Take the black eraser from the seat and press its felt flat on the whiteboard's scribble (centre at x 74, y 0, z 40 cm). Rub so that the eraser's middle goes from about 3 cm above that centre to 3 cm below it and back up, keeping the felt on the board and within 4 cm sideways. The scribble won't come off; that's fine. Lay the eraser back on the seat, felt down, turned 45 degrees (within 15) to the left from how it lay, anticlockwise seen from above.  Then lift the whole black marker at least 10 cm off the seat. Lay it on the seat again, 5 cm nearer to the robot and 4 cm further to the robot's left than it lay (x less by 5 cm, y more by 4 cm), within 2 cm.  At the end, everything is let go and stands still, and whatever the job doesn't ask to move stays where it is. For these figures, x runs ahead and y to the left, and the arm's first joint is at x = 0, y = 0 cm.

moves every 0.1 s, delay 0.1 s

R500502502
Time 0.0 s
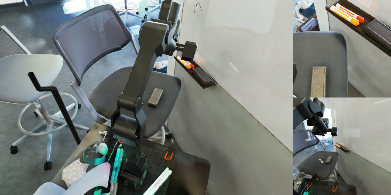C546 R526599403530563572592501461087

R500510509499500501500
R501521517498500501500
R500531524497499502500
R499542529496499503500
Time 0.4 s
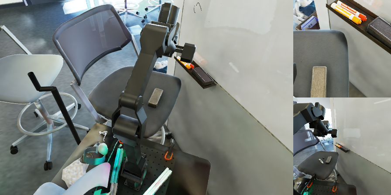C546 R527606408529565570592501461087

R496551531496499503500
R493561531495499503500
R490567528495498502500
R486573523494498502500
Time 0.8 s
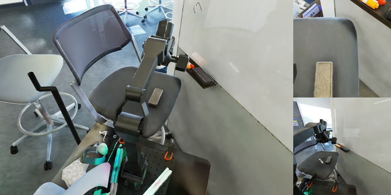C546 R524629420525571566593502463087

R483575517494499502500
R481575509494499502500
R480573501495499502500
R479568495495499502500
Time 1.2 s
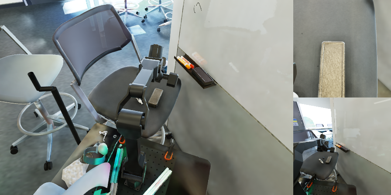C546 R516659423522576561593501464087

R481561491495499501500
R484553488496499501500
R487542487497499501500
R490530489
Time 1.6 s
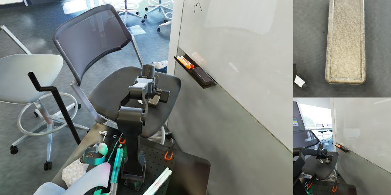C546 R509681419520580556594501466087

R493517493
R498507497
hold
hold
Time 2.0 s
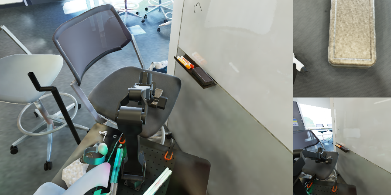C546 R508685417520580556594500466087

hold
hold
R501504502
R501507505
R502508505
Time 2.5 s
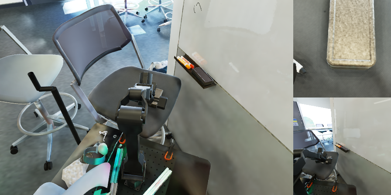C546 R508687417520580556594500466087

R502507505
R502506504
R501506504
R501505504
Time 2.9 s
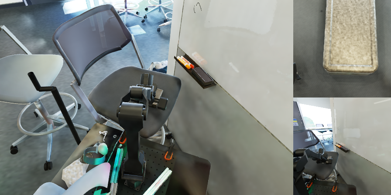C546 R509689419521580556594500465087

R501505504
R501504503
R501504502
R500503502
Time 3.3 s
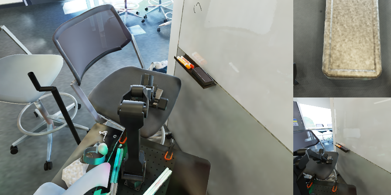C546 R509691420521580556594500465087

R500502503
R500503503
R501503503
R501503503
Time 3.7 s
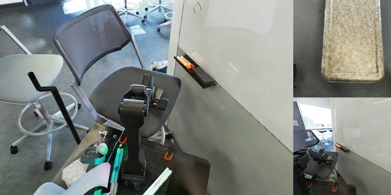C546 R510693421520580556594500465087

R501503502
R501503502
R501503503
R501503503
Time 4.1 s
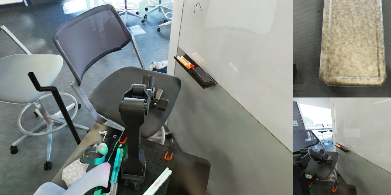C546 R510694422520580556594500465087

R501502502
hold
hold
hold
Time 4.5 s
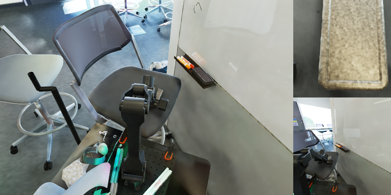C546 R510695422520580556594500465087

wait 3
R499500500499500500460
R500500500499501500460
R500500500500500499460
R500500500500500500460
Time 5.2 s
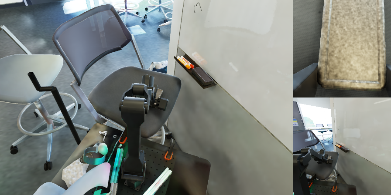C546 R510695422520581556594500465048

R500501499500500500460
R500500500500500500460
R500500500500500500460
R500493500
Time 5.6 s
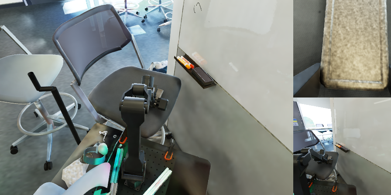C546 R510695422520581556594500465046

R500488500
R500485500
R500485500
R500484501
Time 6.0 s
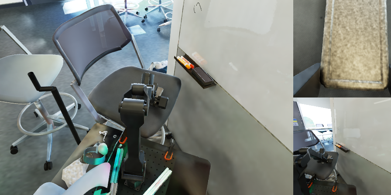C546 R510690422520581555594500465046

R500490500
R501496500
hold
hold
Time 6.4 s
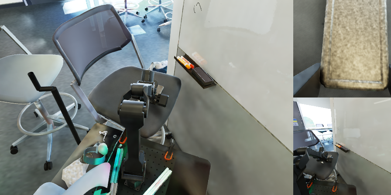C546 R510687422520580556594500465046

hold
R501498503501500499490
R504492511502498497490
R510482524506496493490
R516472534509494490490
R521464541512492486490
R526455547514492482490
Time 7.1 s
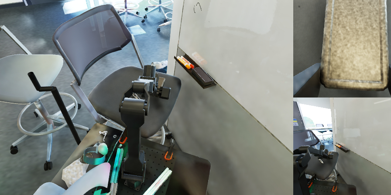C546 R516678435525571566596492472046

R529447551515492479490
R532439551515493476490
R536434548516494474490
R537429543516496471490
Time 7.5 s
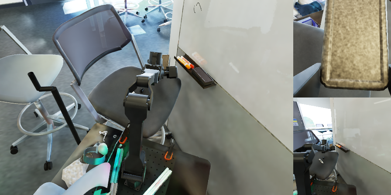C546 R528655455536546582592467479046

R538426537515499470490
R538424530515501469490
R537426523514503469490
R534428515512505470490
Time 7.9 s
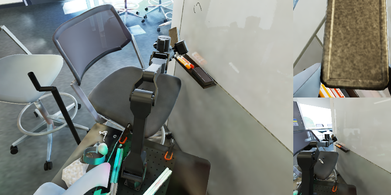C546 R544626469547510588571437469046

R531433507511508472490
R527438500510509474490
R523446496509509477490
R519454494508509481490
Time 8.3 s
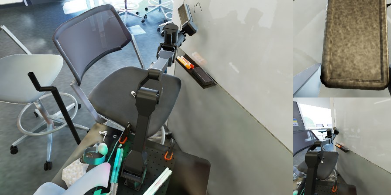C546 R555602471554480582541421454046

R516462493506508484490
R510472493504506488490
R505485496503504493490
R503493498502501498490
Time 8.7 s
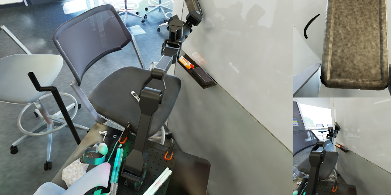C546 R560590469556465575523419446046

R500498500
hold
hold
hold
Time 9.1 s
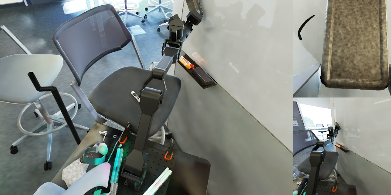C546 R560590469556465575523419446046

hold
R504499500501500500506
R507500501
R507500501
R506500501501500501500
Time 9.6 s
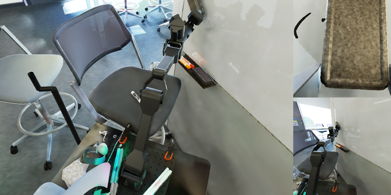C546 R562590469556464575523420445047

R505499501
R504501502502500500506
R504501502
R504501502
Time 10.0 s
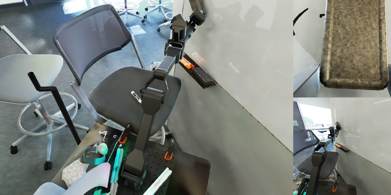C546 R564591470556463574523421443047

R503500501501500501500
R503499501
R504500501
R503500502501500500500
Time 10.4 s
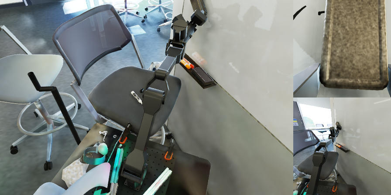C546 R565590470556463574524422442047

R504501502
R504500501501500501500
R503499501
R504500500501500500500
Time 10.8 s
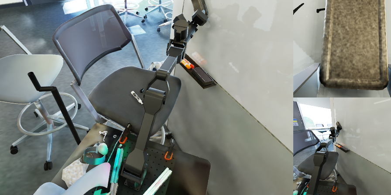C546 R566590471556462574525423441047

R505503501
R504502500
R503502500
R504502499
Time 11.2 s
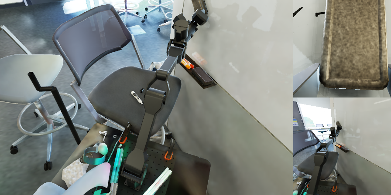C546 R566590471555461574525423441047

R504503499
R504503499
R504502500
R504503500
R502501499
R502502499
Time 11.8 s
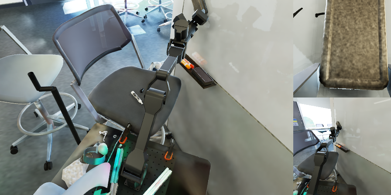C546 R566590471555461574525423441047

R503502499
R503501499
R503501499
R502502500
R503502499
R502501499
R503502499
R503501499
R502502500
hold
R503501499
hold
R503501499
R502501500
R502502500
hold
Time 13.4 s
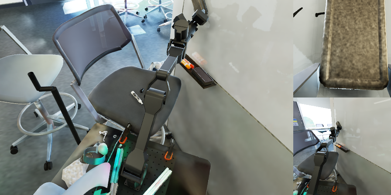C546 R566590471555461574525423441047

R502502500
R502501499
R502502499
R502501499
R502500499
R502501500
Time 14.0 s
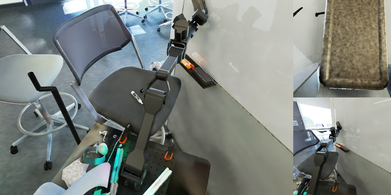C546 R566590471555461574525423441047

R499503502
R496503504
R497507504
R498507503
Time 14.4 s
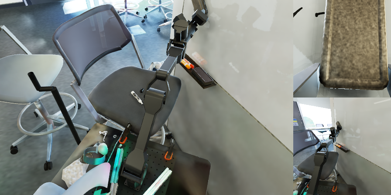C546 R566590472556461573525424440047

R498511505
R498511505
R498513506
R497513506
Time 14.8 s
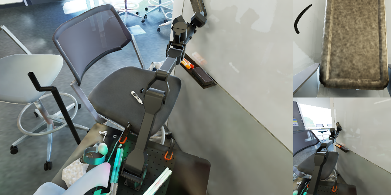C546 R565593473556461573525424440047

R498514506
R498515506
R498513506499500501500
R498511505
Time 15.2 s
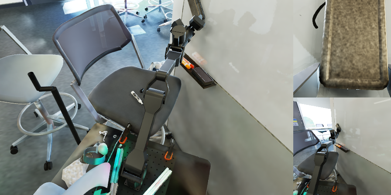C546 R565598474556461573525424440048

R497512505
R497512505
R497513506
R498512505
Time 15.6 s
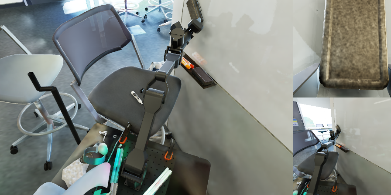C546 R564602476557461573525424440048

R497512506
R497513506
R496510505
R497511505
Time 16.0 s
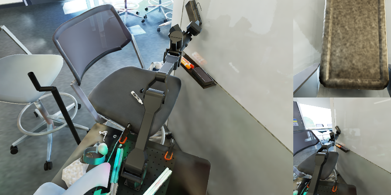C546 R564606477557462573525424440048

R499507503
R498503502
R498500500
R499499498500501501500
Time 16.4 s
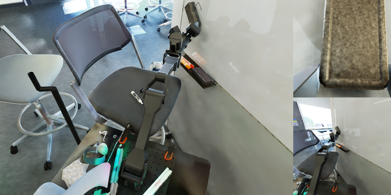C546 R563607478557462573525424440048

R500497498
R499494498
R500490497
R500489496
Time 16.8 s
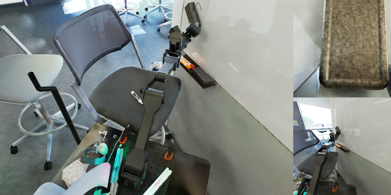C546 R564607478558463573525423441048

R500487496
R501486495
R501486495
R501486494500501500500
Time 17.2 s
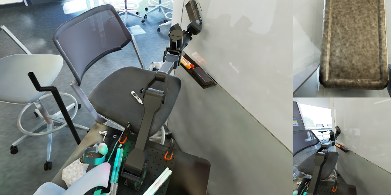C546 R564603476558463573525423442048

R500485494
R501486494
R501487495
R501487495
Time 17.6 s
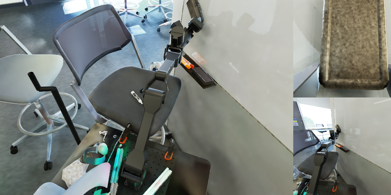C546 R565600475558464573525423442048

R501486495
R501486495
R500500500500500500500
R500500500500500500500
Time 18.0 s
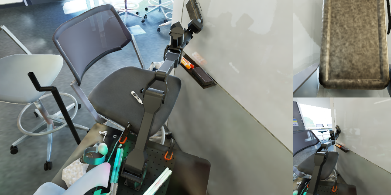C546 R564605477558467574526421445048

R501506502
R500507502
R501504500
R501503500
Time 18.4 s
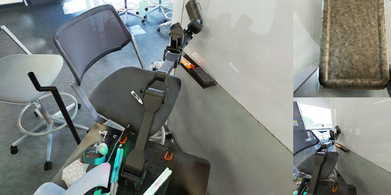C546 R564604476558466574526422443048

R501503500
R501502500
R500503501
R501502500502500499500
R501501500504499498500
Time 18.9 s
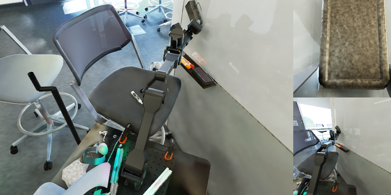C546 R564604476558465573526422443048

R500499499503499499500
R501496498
R502494497
R502490496
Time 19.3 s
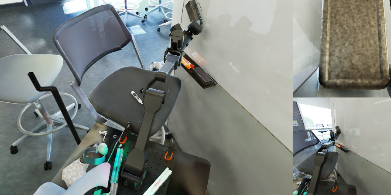C546 R564604476557463573526423442048

R503488495
R502488495
R503485493501502500500
R503483492
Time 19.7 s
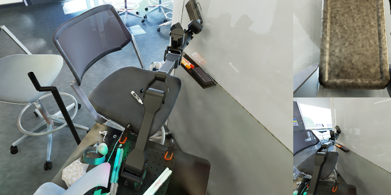C546 R565602476557465574526422443048

R503483492
R504485492
R500500500500500500500
R500500500500500500500
